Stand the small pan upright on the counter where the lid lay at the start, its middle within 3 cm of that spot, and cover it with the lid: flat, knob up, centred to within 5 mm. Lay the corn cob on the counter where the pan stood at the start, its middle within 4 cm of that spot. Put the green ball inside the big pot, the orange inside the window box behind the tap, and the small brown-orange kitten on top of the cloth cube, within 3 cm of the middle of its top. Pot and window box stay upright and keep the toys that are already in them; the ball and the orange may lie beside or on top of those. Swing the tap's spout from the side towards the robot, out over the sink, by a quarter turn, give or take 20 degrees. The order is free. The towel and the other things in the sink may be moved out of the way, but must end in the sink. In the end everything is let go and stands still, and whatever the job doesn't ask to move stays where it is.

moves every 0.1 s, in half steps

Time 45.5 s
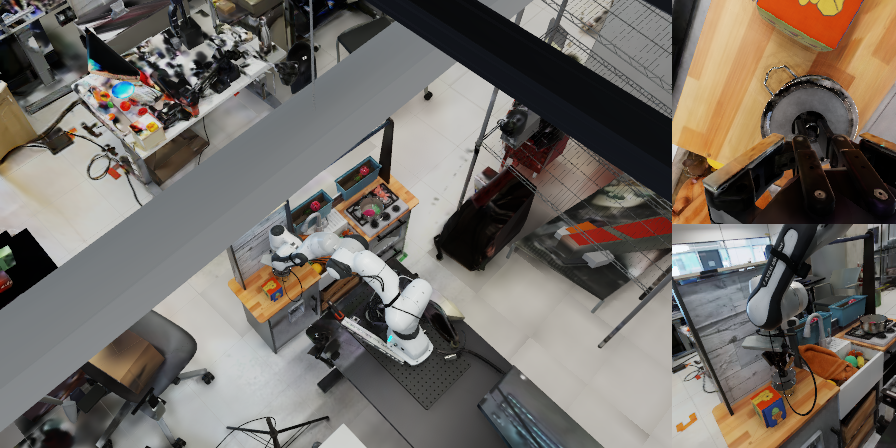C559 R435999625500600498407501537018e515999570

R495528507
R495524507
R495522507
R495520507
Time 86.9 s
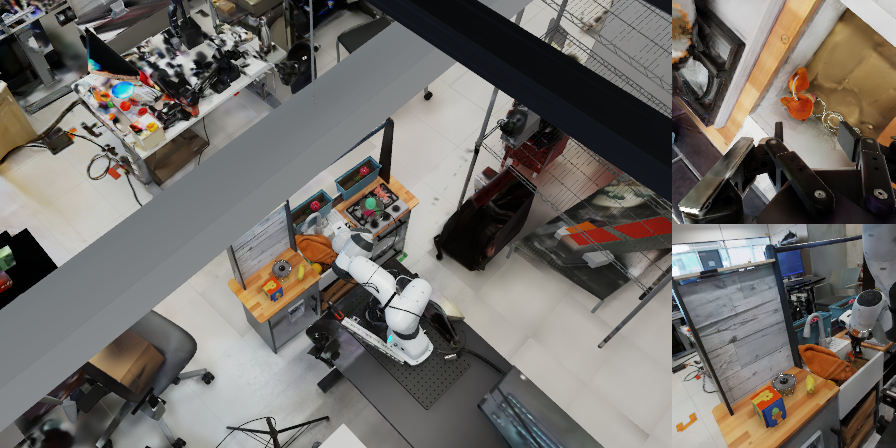C559 R516999682502583556480555419058e522999579

R498530523501488502500
R501526520501492502500
R503522519499492503500
R502522517499494503500
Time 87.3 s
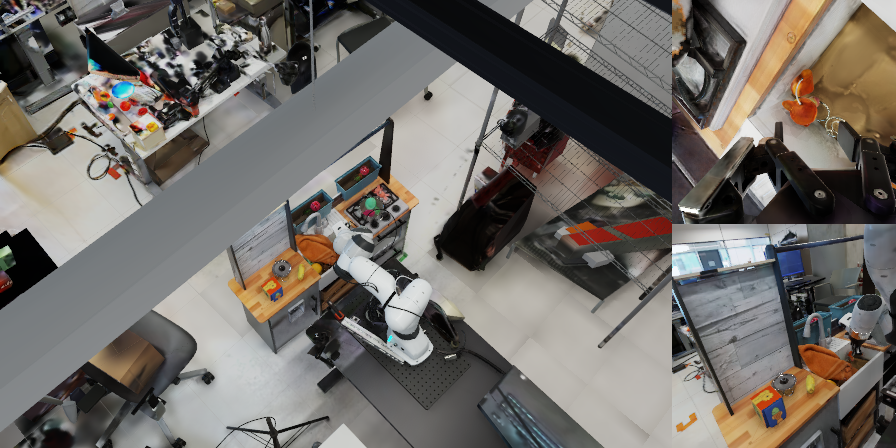C559 R517999685502582557483556419058e523999580

R501522515499494503500
R500520513499494503500
R500518509
R498512505
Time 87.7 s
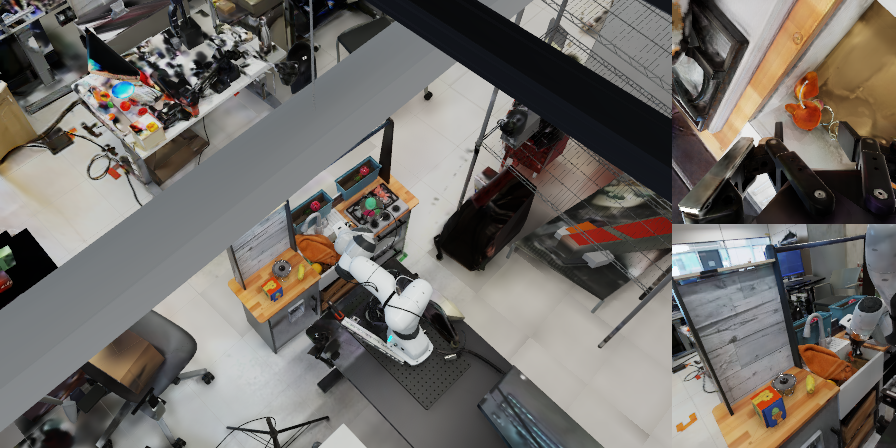C559 R517999687501582557485557419058e525999582

R499510503
R498506501
R500506500
R500506500
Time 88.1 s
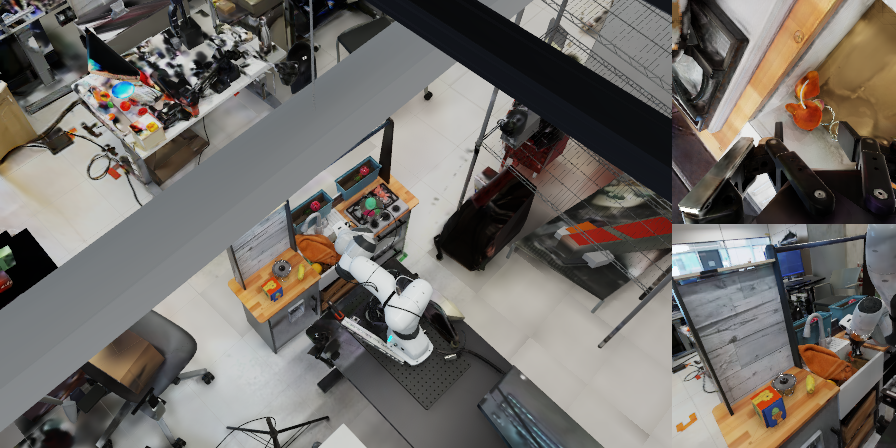C559 R517999687501582557485557419058e525999582

R499506498
R498504496
R496504496
R496502496
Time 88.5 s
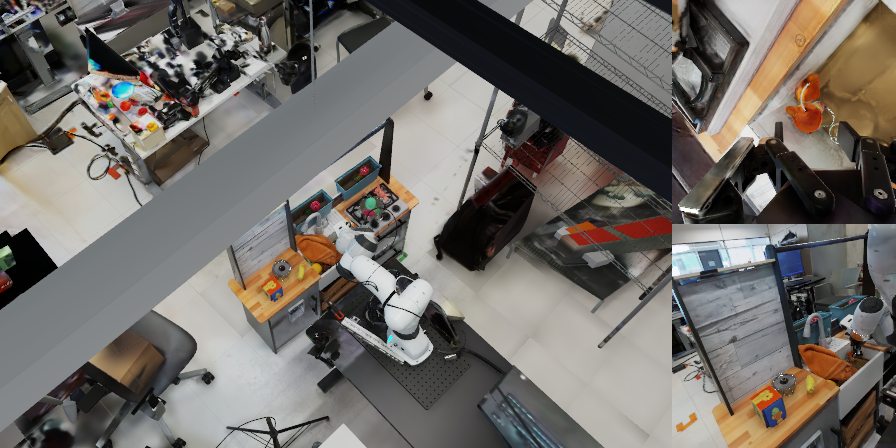C559 R518999687500582557486556418058e526999583

R496500496
R496500497
hold
hold
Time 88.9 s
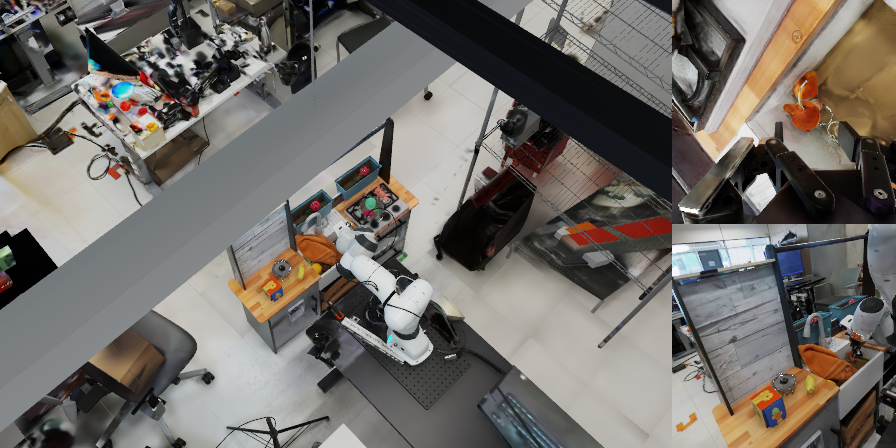C559 R517999687499583556485556418058e527999583

hold
hold
R501510506504504498500
R500520513505508497500
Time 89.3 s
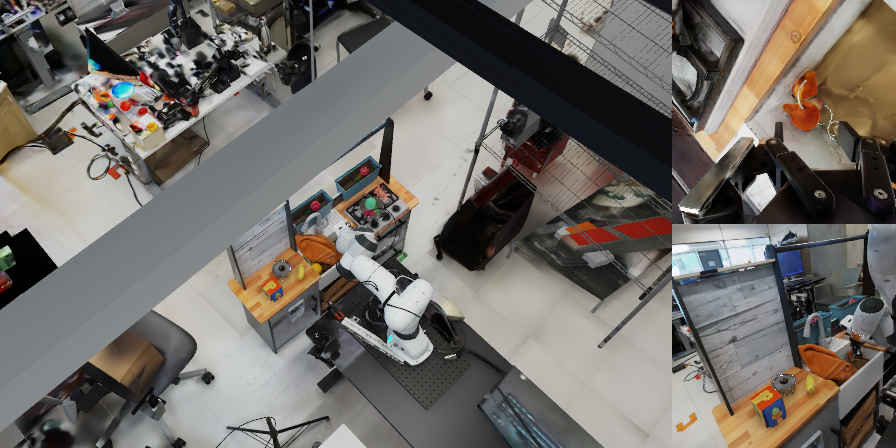C559 R517999687499583556484556418058e527999583

R500520513505506497500
R503526519507506496500
R504526522507506496500
R505520524507506496500
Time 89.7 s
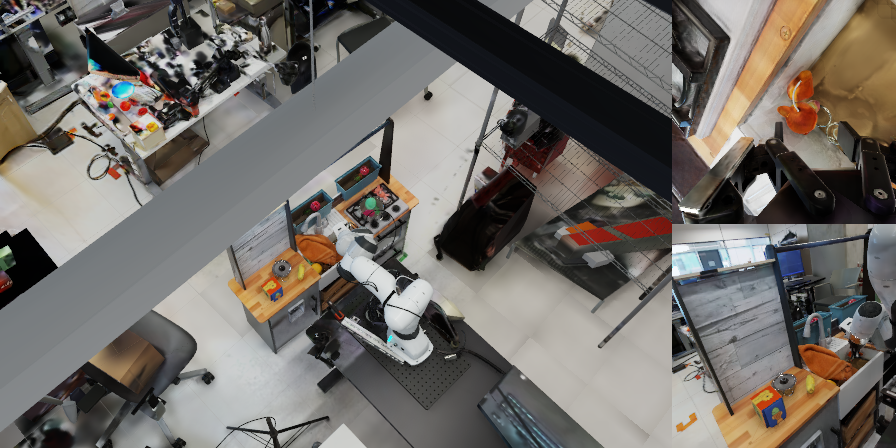C559 R516999688500582557483556419058e527999583

R506518526507506496500
R507516528506506495500
R506514526506504495500
R506514526504504496500
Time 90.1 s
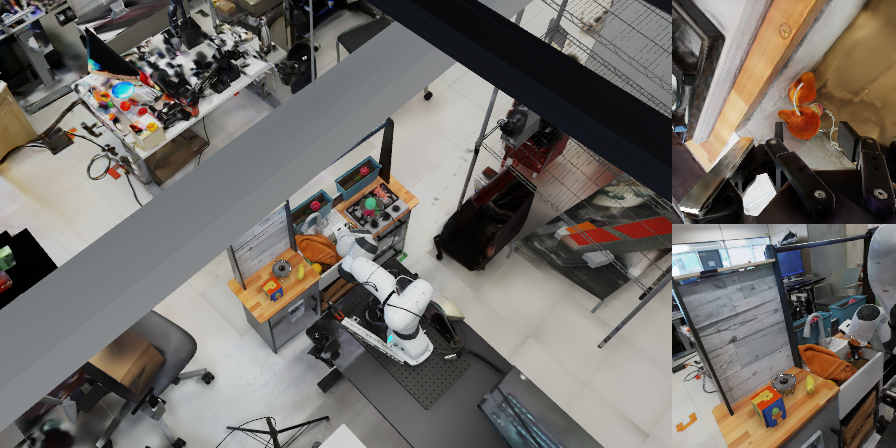C559 R516999689501581558483557420058e528999583

R507516523
R506516521
R506516517
R504512512
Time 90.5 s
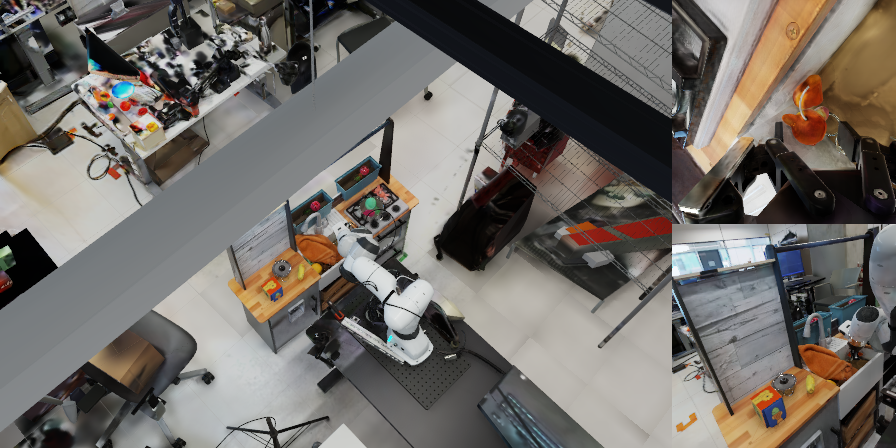C559 R517999691501581559482558420058e530999584

R503510510
R502506508
R503506505
R503506505
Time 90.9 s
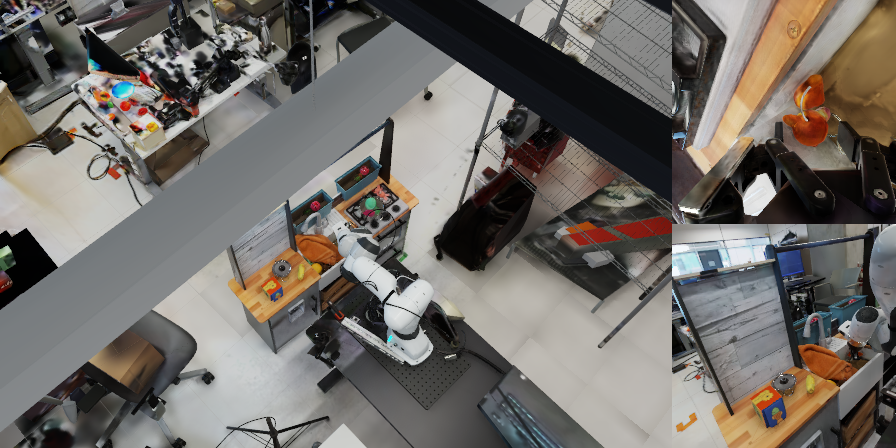C559 R517999692502581559482558421058e530999584

R504504504
R502504504
hold
hold
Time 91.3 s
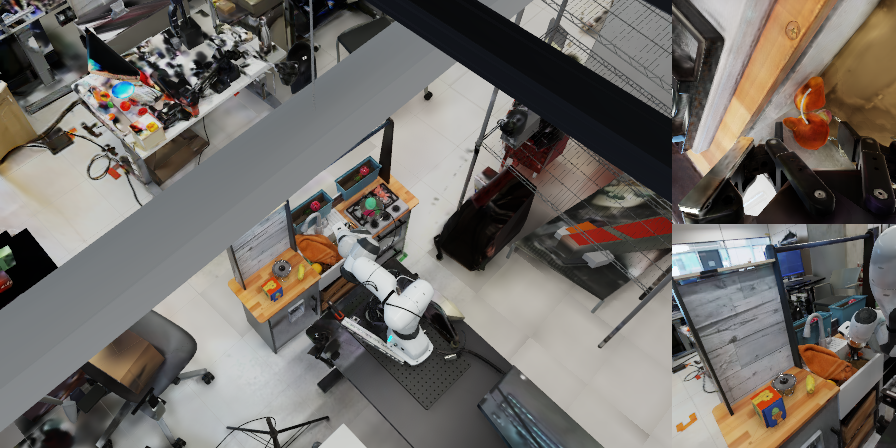C559 R517999693503581559482559421058e531999584

hold
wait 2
R501504497
R501508497
R502508499
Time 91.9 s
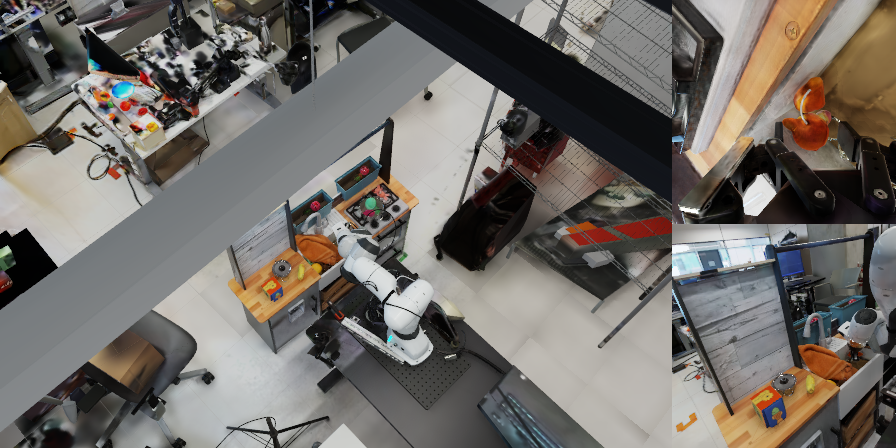C559 R517999692503581559482559421058e531999584

R500508500
R498506501
hold
R499502503501500502460
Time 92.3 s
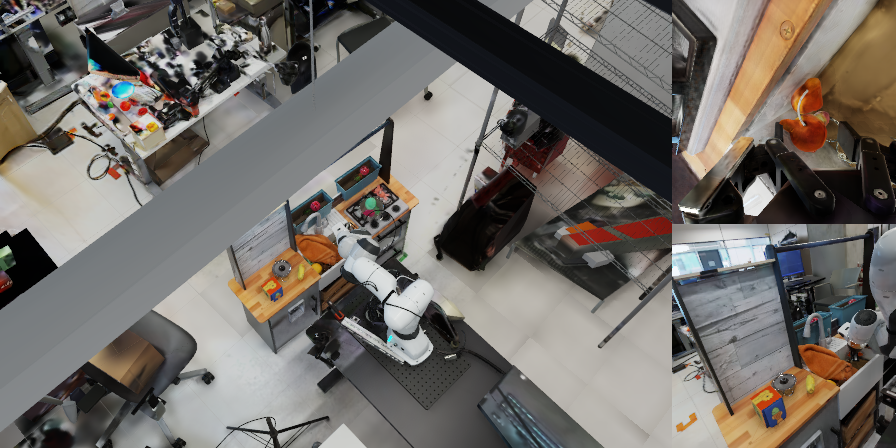C559 R517999692503581559482559421056e531999584

R501500502501500502460
R501500502501500502460
R500500500500498500460
R500500500500498500465
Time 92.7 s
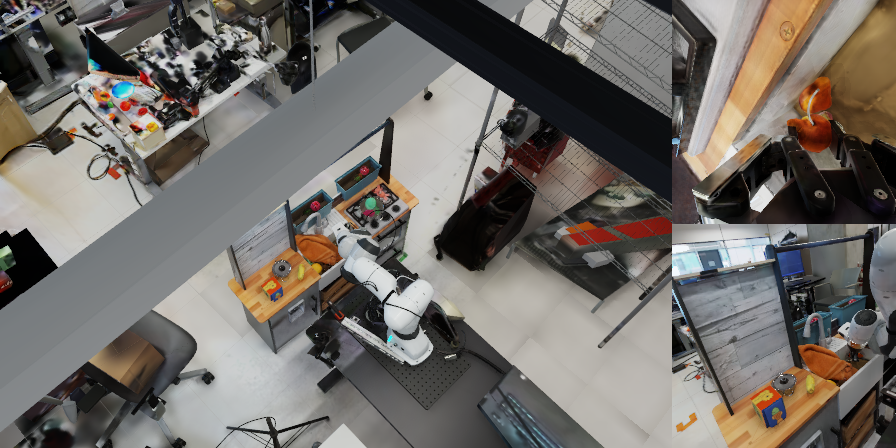C559 R517999693503580559482559421035e531999584

R500500500500498500465
R500500500500498500465
hold
R498476492
R499454485
